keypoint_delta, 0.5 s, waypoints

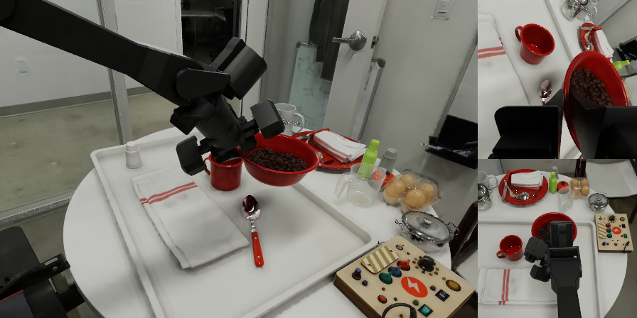R 18 278 507, 32 72 62, 87 -48 10, 4. Camera 461, 3 50 87, 100 -5 0

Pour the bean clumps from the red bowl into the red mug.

R495485560492500502487512494
